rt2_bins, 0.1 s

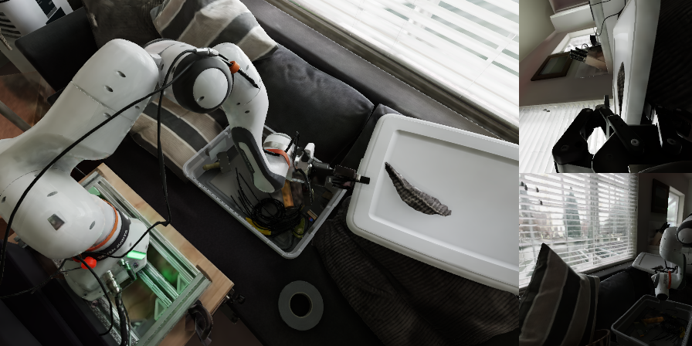R 589 -401 349, 37 -91 16, 22 -8 -97, 54. Camera 110 -396 1119, 34 30 -89, 66 -75 0

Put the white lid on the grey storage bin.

0 128 128 128 128 128 128 219
